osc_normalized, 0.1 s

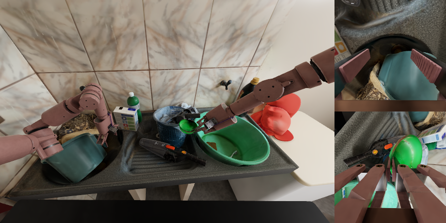R 436 -140 283, 23 52 -82, 65 55 53, 3. L 455 320 172, 1 10 -99, -97 25 2, 80. Base. Camera 56 -1 716, 77 0 -63, 0 -100 0

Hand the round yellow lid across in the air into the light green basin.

[0.062, -0.124, -0.070, -0.017, 0.018, -0.141, 1.00, 0.023, 0.061, -0.104, 0.078, 0.019, 0.077, -1.00, 0.000, 0.000, -0.002]
